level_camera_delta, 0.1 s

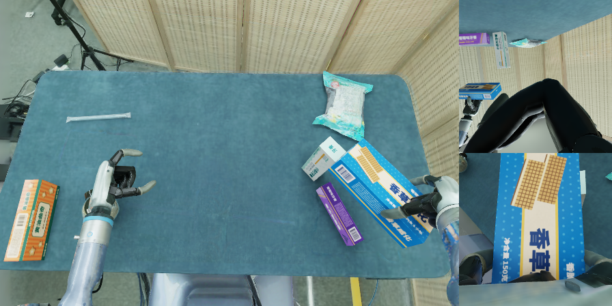R 335 534 103, -51 84 21, 72 28 63, 91, tips -11 80 128, -25 159 133, -25 77 86, -40 78 73, -56 70 69. L -203 619 191, 84 21 49, -49 -8 87, 71, tips 10 79 127, 26 140 143, 32 71 98, 44 75 81, 57 70 67. Camera 850, 0 94 35, 100 0 0

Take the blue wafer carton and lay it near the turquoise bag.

R564526482505506490456t500500500 L491502499495498491508t500500500i500500500
